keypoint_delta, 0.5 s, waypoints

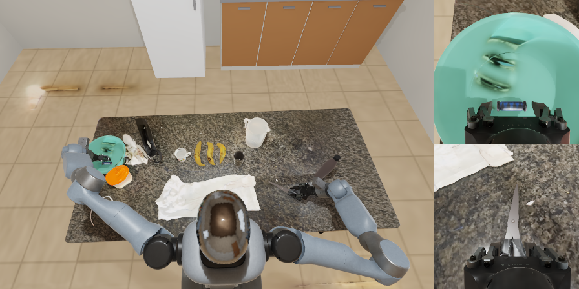R 416 1268 426, -52 82 24, 42 0 91, 40. L -692 1226 614, 0 94 34, 100 0 1, 68. Camera 1280, -1 86 51, 100 1 0

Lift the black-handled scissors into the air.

R500477501516499537483499464 L500500500504500501496500500
